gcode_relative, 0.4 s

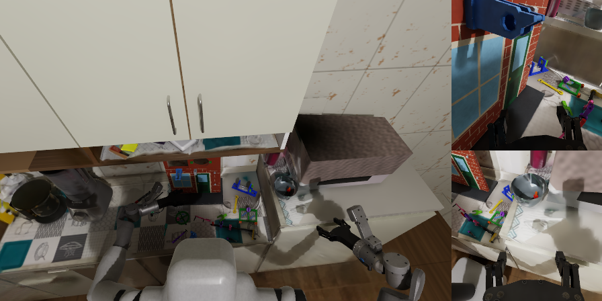R 255 -431 395, 75 30 -59, 38 -93 1, 72. L 512 161 137, 46 -87 -18, -83 -49 26, 72. Camera -78 -32 1231, 63 -2 -77, -1 -100 2

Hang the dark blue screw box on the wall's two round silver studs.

T1 G91 G1 X-2.1 Y2.3 Z2.5 A2.4 B-1.2 C-0.4 S32.1
T2 G91 G1 X-0.5 Y0.4 Z0.0
